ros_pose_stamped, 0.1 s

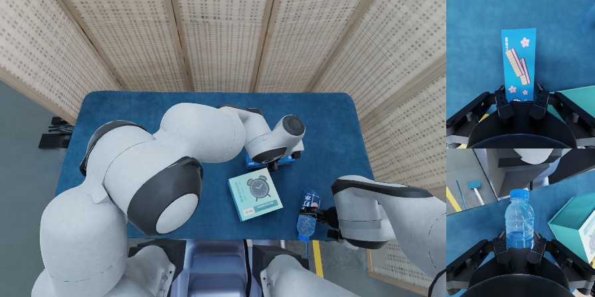R 216 -348 39, 7 39 -92, 28 88 39, 64. L 439 -190 32, 0 0 -100, -98 -19 0, 62. Camera 163 -1 857, 36 1 -93, 6 -100 1
right_pose: {position: {x: 0.2164, y: -0.3482, z: 0.0392}, orientation: {x: 0.144, y: 0.969, z: 0.202, w: 0.005}}
right_gripper: {position: 0.0637}
left_pose: {position: {x: 0.4390, y: -0.1904, z: 0.0318}, orientation: {x: -0.770, y: 0.638, z: 0.001, w: 0.001}}
left_gripper: {position: 0.0620}

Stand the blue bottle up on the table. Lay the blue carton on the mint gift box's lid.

right_pose: {position: {x: 0.2196, y: -0.3515, z: 0.0319}, orientation: {x: 0.140, y: 0.971, z: 0.194, w: 0.003}}
right_gripper: {position: 0.0233}
left_pose: {position: {x: 0.4437, y: -0.1963, z: 0.0259}, orientation: {x: -0.772, y: 0.636, z: 0.002, w: 0.001}}
left_gripper: {position: 0.0212}
